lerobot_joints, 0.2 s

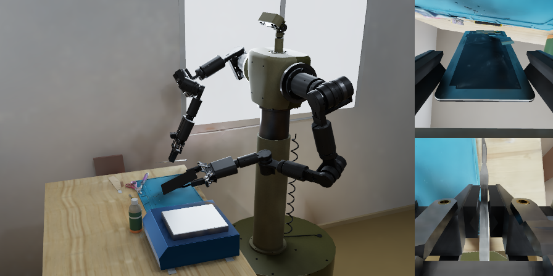R joints -27 92 24 -84 34 102 74, 469 -101 91, 41 -3 -91, -10 -100 -1, 8. L joints -70 -92 152 -98 92 54 91, 460 127 87, 97 -13 -23, 10 98 -16, 74. Camera 943 1679 859, -32 -88 -34, -94 34 0
{"right_j1.pos": -27.0, "right_j2.pos": 91.9, "right_j3.pos": 23.5, "right_j4.pos": -83.6, "right_j5.pos": 34.0, "right_j6.pos": 102.4, "right_j7.pos": 73.7, "right_grip.pos": 10, "left_j1.pos": -69.8, "left_j2.pos": -92.2, "left_j3.pos": 152.0, "left_j4.pos": -98.3, "left_j5.pos": 92.3, "left_j6.pos": 53.7, "left_j7.pos": 91.1, "left_grip.pos": 95}

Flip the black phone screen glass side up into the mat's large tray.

{"right_j1.pos": -27.7, "right_j2.pos": 91.6, "right_j3.pos": 23.5, "right_j4.pos": -83.0, "right_j5.pos": 33.0, "right_j6.pos": 102.6, "right_j7.pos": 75.7, "right_grip.pos": 3, "left_j1.pos": -69.4, "left_j2.pos": -93.0, "left_j3.pos": 151.2, "left_j4.pos": -98.0, "left_j5.pos": 93.2, "left_j6.pos": 53.1, "left_j7.pos": 97.4, "left_grip.pos": 86}
